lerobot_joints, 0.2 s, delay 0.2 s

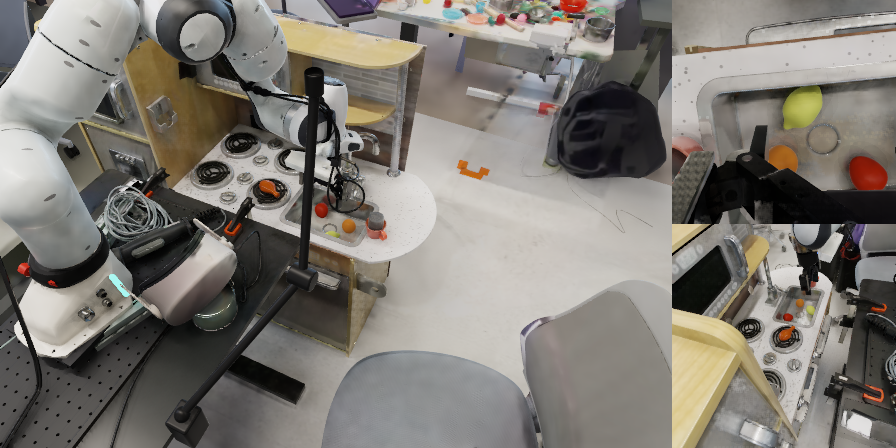R joints -26 47 2 -108 -12 148 -11, 521 -242 95, -17 -2 -99, 4 100 -3, 81. Camera -279 -679 994, 61 31 -73, 46 -89 1
{"j1.pos": -26.1, "j2.pos": 46.8, "j3.pos": 2.1, "j4.pos": -108.3, "j5.pos": -12.4, "j6.pos": 147.9, "j7.pos": -10.6, "grip.pos": 93}

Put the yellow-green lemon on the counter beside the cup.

{"j1.pos": -28.7, "j2.pos": 63.1, "j3.pos": 2.8, "j4.pos": -93.9, "j5.pos": -12.0, "j6.pos": 150.6, "j7.pos": -14.0, "grip.pos": 93}
